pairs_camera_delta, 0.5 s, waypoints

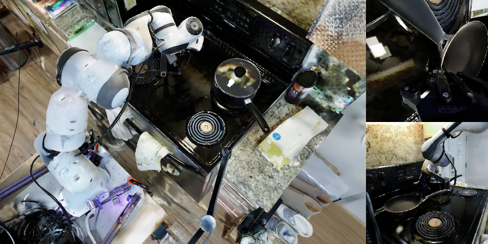R -44 -365 1330, -25 -4 97, -46 -87 -16, 4. Camera 1190, 0 -42 -91

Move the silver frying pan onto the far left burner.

position x=+28 y=-42 z=+34 rotation rx=+0.0 ry=-1.4 rz=+0.7 grip=-4
